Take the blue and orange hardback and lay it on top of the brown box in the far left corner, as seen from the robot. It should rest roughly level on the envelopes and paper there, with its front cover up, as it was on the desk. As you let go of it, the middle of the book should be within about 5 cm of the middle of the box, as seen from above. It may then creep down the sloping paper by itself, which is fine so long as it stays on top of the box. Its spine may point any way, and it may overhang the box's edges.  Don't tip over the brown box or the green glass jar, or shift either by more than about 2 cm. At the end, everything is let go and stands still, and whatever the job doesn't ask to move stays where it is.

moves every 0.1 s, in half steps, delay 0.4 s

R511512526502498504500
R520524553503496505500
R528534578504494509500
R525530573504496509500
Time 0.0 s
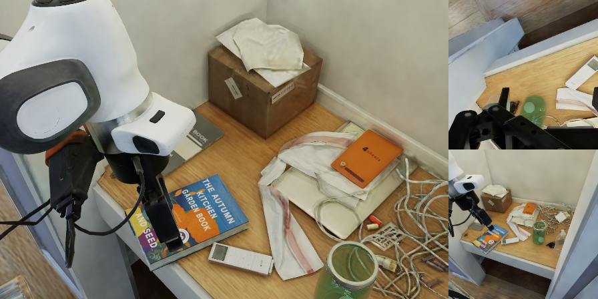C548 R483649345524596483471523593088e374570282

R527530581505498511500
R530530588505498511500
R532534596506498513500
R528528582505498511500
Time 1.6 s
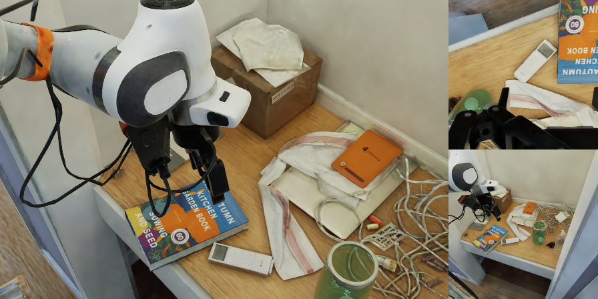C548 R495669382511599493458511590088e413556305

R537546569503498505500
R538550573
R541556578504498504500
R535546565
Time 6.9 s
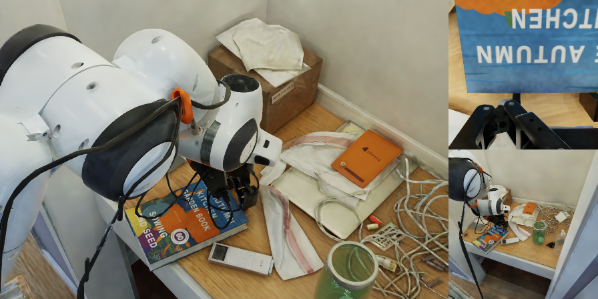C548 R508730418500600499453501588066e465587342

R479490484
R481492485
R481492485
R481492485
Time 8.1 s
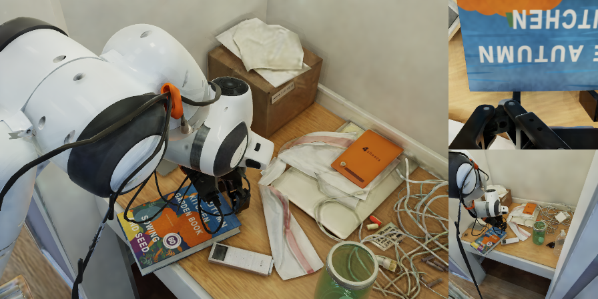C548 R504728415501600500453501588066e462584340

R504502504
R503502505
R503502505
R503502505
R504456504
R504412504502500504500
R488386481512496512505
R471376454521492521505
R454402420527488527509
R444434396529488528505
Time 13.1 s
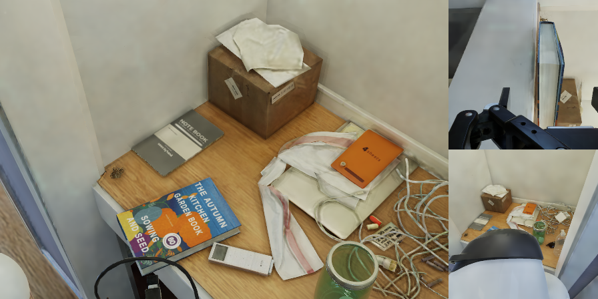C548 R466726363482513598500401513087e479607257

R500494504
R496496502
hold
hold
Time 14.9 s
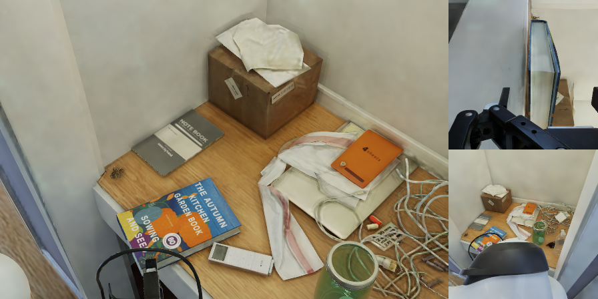C548 R465724372483507598499400507087e480612256

R478514524493498499500
R481514521493498499500
R485514514493498499460
R487514509493498499460
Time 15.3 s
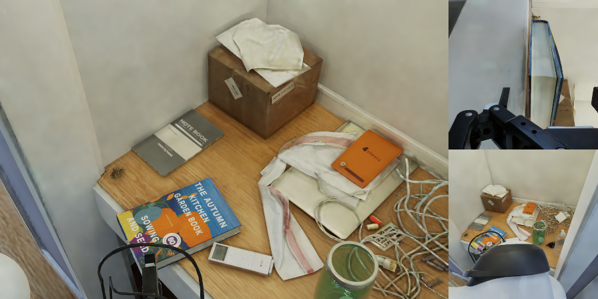C548 R464724375484508598499400507087e481614257

R489514505492498497460
R489514505492500497460
R489514505492500497460
R489510505495498498460
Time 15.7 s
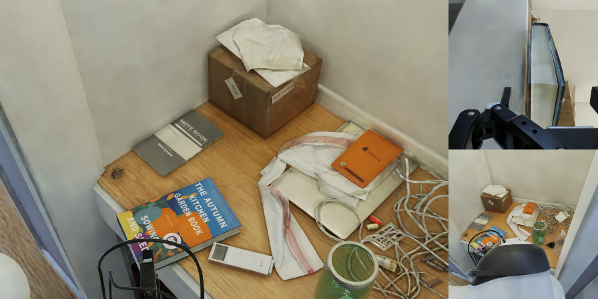C548 R463724377484507598499400507074e482615257

R491506504497498499460
R496498504500498500468
R496498502500498500468
R496498500500500500468
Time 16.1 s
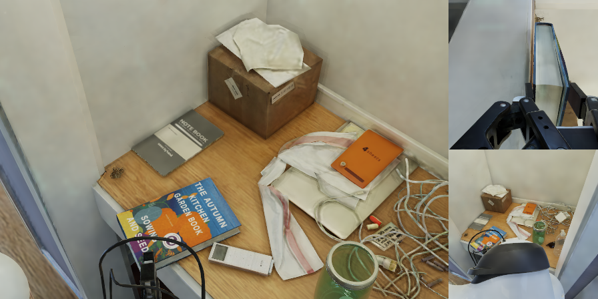C548 R462726377484511598498401511033e483615258

hold
hold
hold
hold
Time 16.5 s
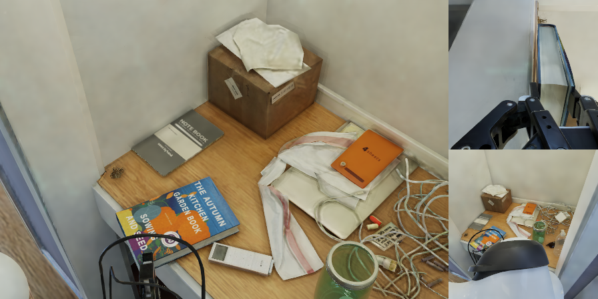C548 R462726378484511598498401510033e483615259

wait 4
R499460498505496502490
R499420498510494502490
R508382507515492504490
R519354515515490504490
R535338534514490502490
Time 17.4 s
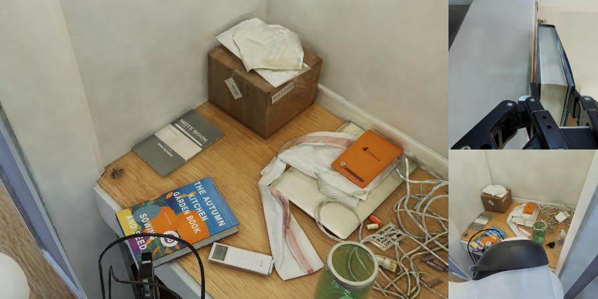C548 R461726378484510598498401510033e483614259

R545334549512490501490
R549338563510492502490
R553346570507492501490
R558354576507492501490
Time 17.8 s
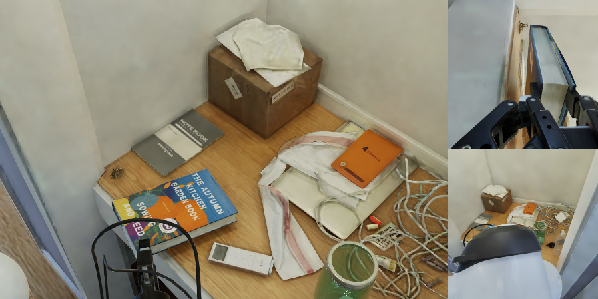C548 R462712382479505598499400505032e480605262

R565362582507492501490
R570384579507494501490
R574402577510496502490
R576414576510496502490
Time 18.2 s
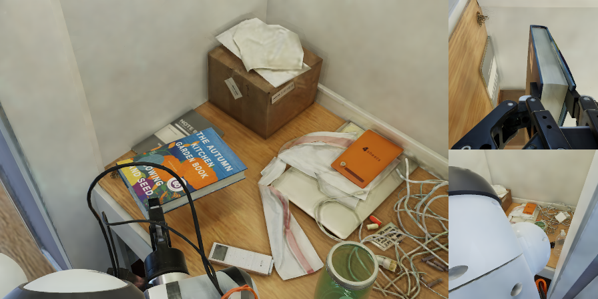C548 R468692394474503596500400503032e475590270

R566430561511498504490
R571436565513500503490
R576440572513500503490
R583440582513500505490
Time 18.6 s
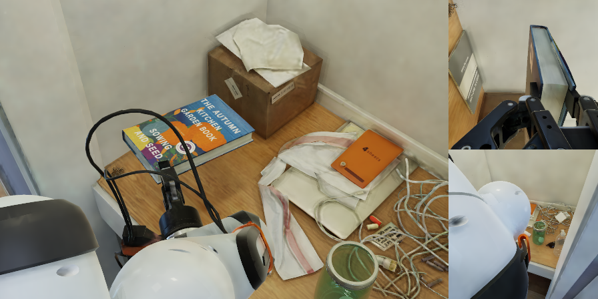C548 R473681406469504595499400504032e472582278

R577446569513502505490
R581456574513502505490
R586466578514504506490
R595470587514504506490
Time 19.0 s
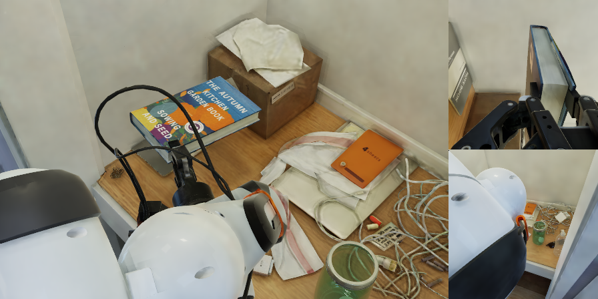C548 R477676415466503594499400503032e473582283

R586472574514504506490
R588474574514504506490
R590478578514504506490
R597480583514502506490
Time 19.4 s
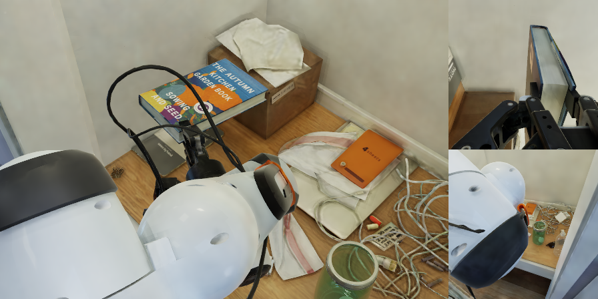C548 R482673425464502593499400501032e477584289

R587480568513502505490
R589482572513502505490
R590482574513502505490
R596484582512500505490
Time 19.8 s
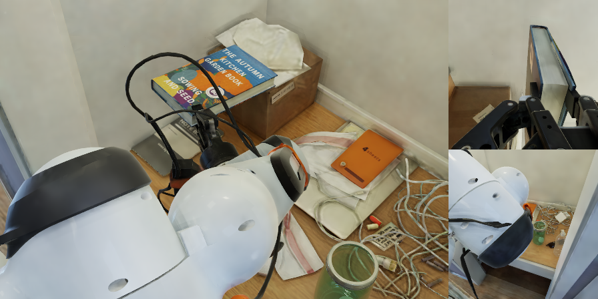C548 R488673436464499593500400499032e482590296

R589484567511502504490
R590486569511502504490
R594486572511502504490
R598486576511500504490
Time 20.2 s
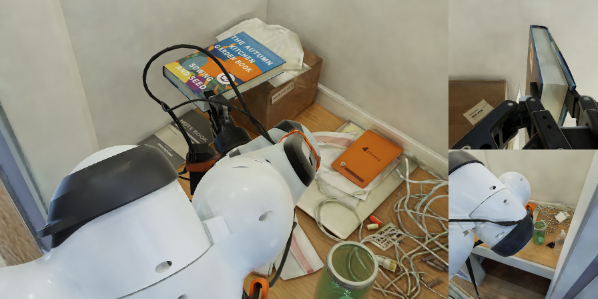C548 R494672447462496593501400496032e487597302

R592486564511502504490
R588488557511502504490
R584488548509502504490
R582488540509502504490
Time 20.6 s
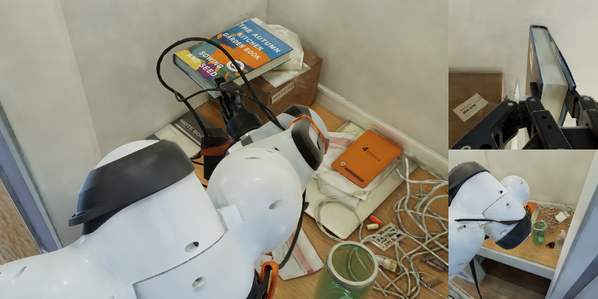C548 R500672457461494592501400494032e489603310

R579486532509502504490
R573484526509502504490
R570484519509502504490
R564484513509502504490
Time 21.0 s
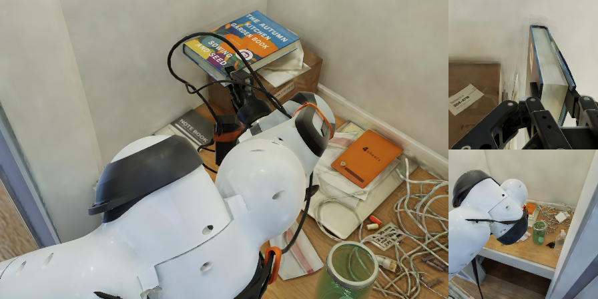C548 R504673466460493592502400493032e491609317

R563484509509502504490
R562484507508500503490
R562484507508500503490
R560484504508502503490
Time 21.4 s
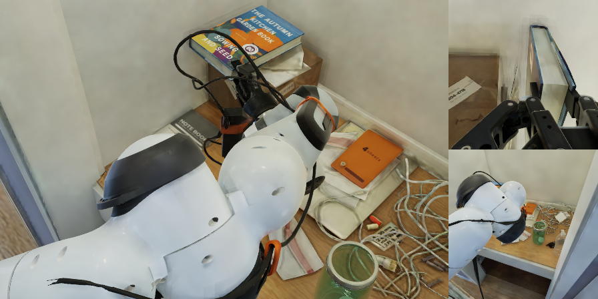C548 R507673471460492592502400493032e491612321

R557484498508502503490
R555486493508502503490
R553486489508502503490
R552486488506502504490
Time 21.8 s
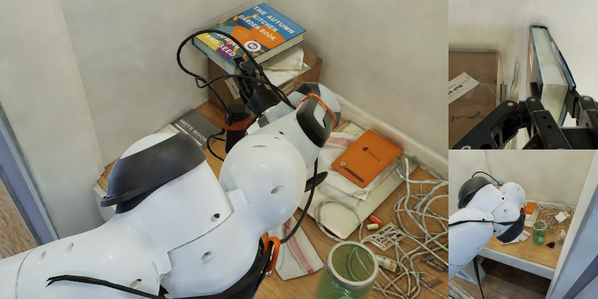C548 R509673474460492591502400492032e491614323

R551484486506502504490
R546486488505502502490
R533490490
R517494494
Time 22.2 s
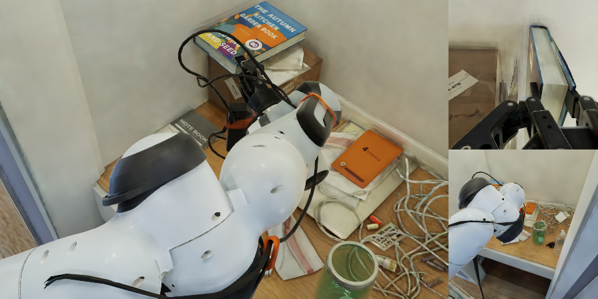C548 R510673474460491591503400491032e491616324

R504496496
R497498499
R496498500
R496498500
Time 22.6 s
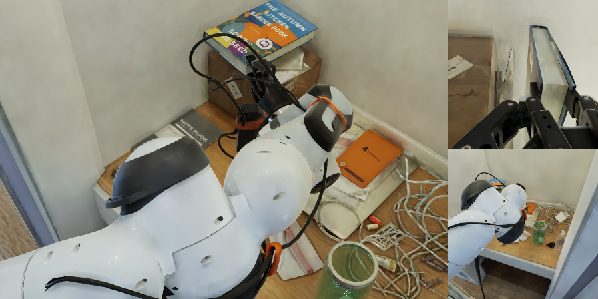C548 R516671473461489591503401489032e492617324

R496498500
R496498500
R496498500
hold
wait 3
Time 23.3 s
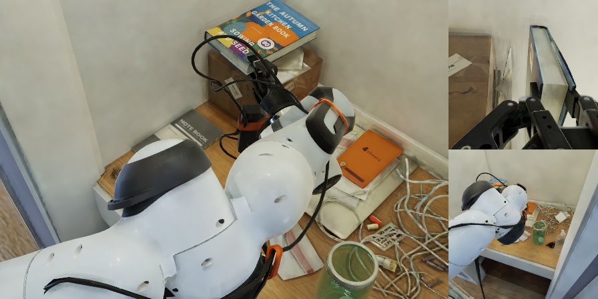C548 R516671473461488591503401488032e492617324

hold
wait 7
R499516503
R499528503
R499528503
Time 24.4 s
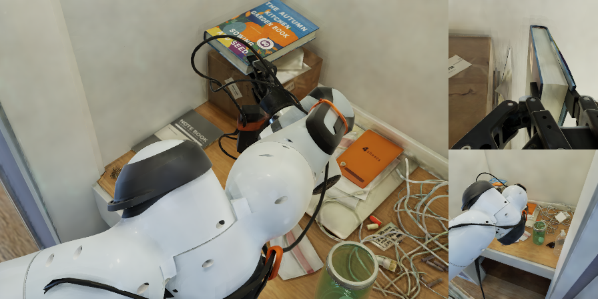C548 R515671473461488591504401489032e492617323

R499534503
R500536504
R502536504
R503528505
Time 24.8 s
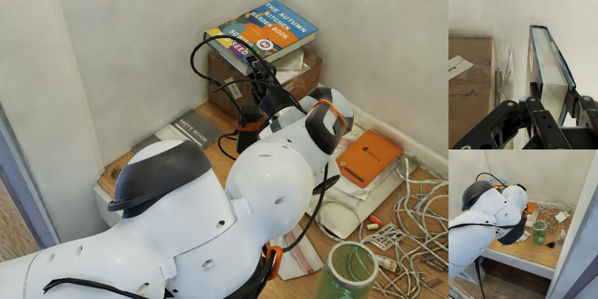C548 R515672473461489591504401489032e492618323

R504526507
R504524509
R504524509
R507526510
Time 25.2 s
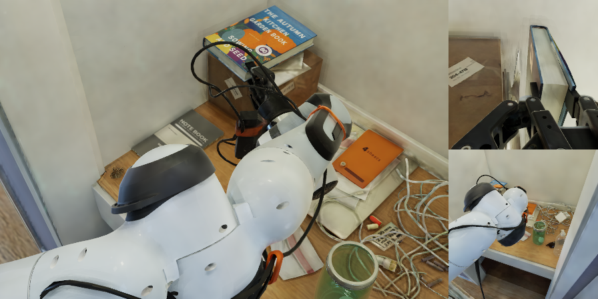C548 R514676472461489591504401490032e492620323

R507526510
R508520512504500498531
R506516513504500498531
R506512513504498498531
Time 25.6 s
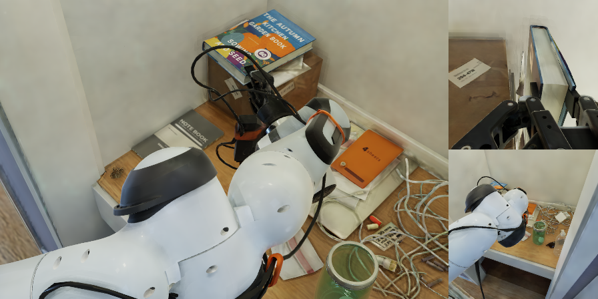C548 R514678472461489592504401490032e493621323

R506516513502500499522
R505522511499500498513
R503526510
R502528508
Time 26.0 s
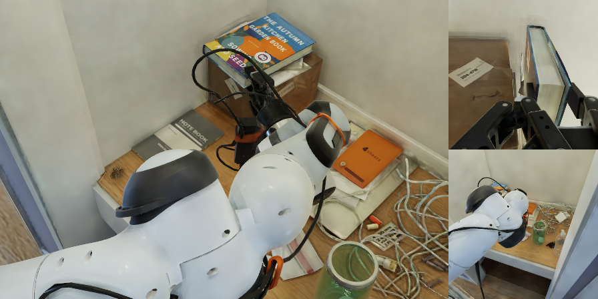C548 R514678472461488591504401488049e493622323

R501526506
R502518504
R503508501
hold
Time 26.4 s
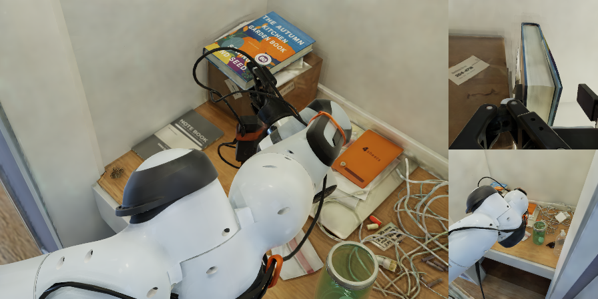C548 R515678473461488591503401488062e493622324

R501498497
R498498496
R496498497
R496498497
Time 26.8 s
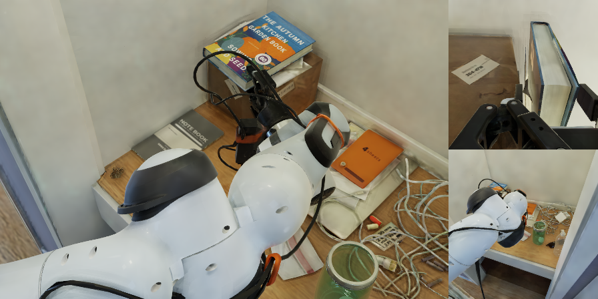C548 R515681474461488591503401488062e492624326

R496498497
R496498497
R496498497
R496498497
R496498497
R496498497
R496498497
R498498496
R498498496
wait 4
R501502497
hold
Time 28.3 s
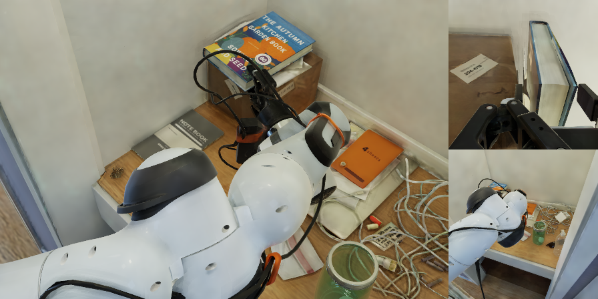C548 R515680474461488591503401488062e492624326

hold
hold
hold
hold
R499500471
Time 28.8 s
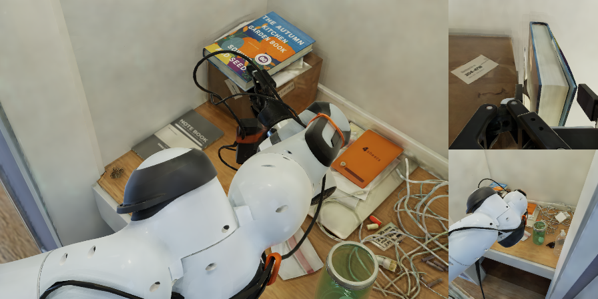C548 R515681473461488591503401489062e493623325

R499500440
R500500433
R494486420502500499507
R485474416504500498507
R479468421503498496506
R466434419503500496519
R454404416503500496519
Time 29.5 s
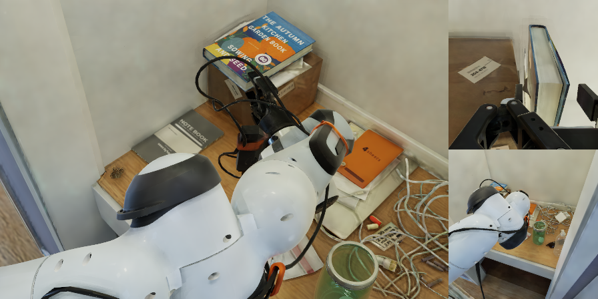C548 R516681465461489592505401490064e493620319

R459416440503502496519
R468444462502502495511
R479470486
R486482503
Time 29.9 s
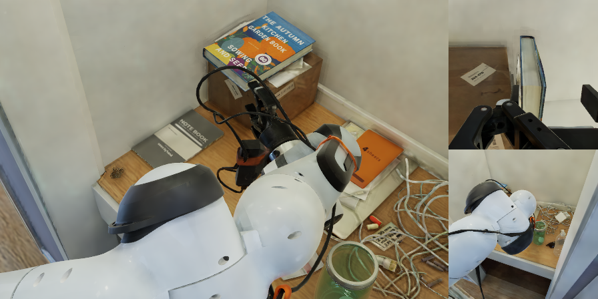C548 R514675453461488591506401489077e493612310

R493486508505502497500
R498486510506504499500
R503486510505502497500
R502488508
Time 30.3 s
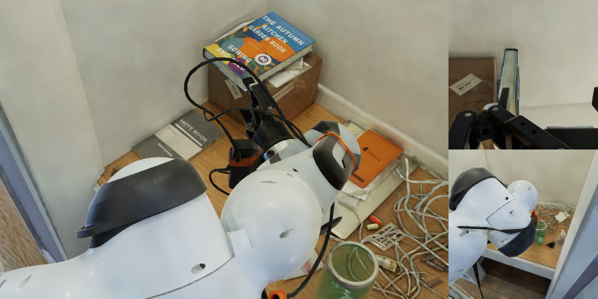C548 R510670447460490591505400491088e490604304

R503492505
R504496504
R505498502
R505498502
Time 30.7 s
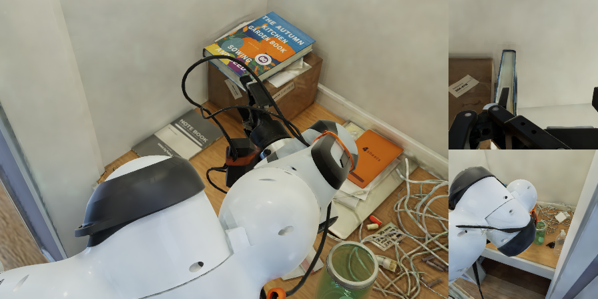C548 R509668448461489591504401489088e490603305

R505498502
R504500503
R503500501
hold
hold
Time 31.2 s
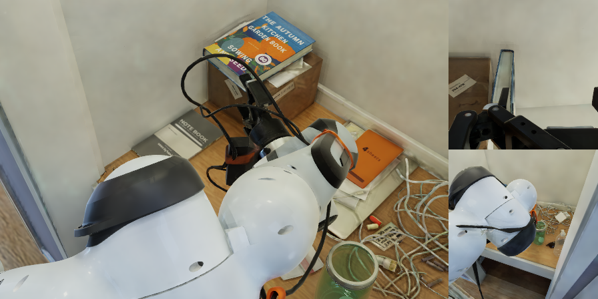C548 R509668448461488591503401489088e490603305

hold
hold
hold
hold
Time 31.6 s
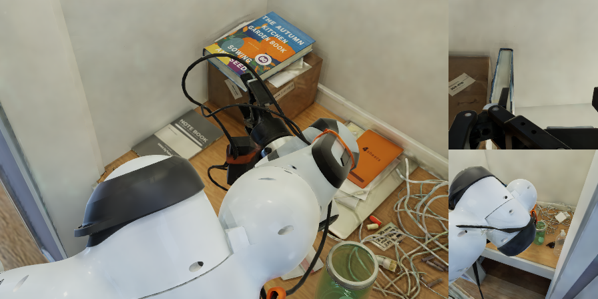C548 R510668448461488591503401488088e490603305

hold
hold
hold
hold
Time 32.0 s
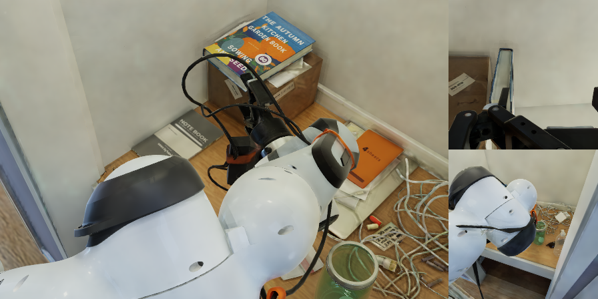C548 R510668448461488591503401488088e490603305

hold
hold
hold
hold
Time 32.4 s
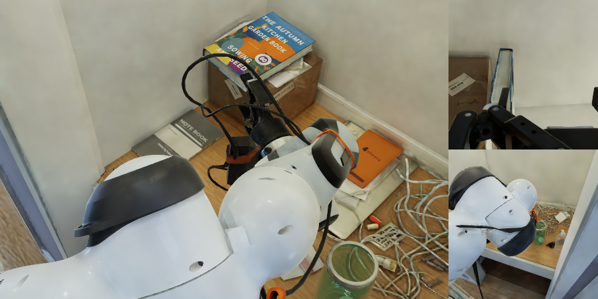C548 R510668448461488591503401488088e490603305

done
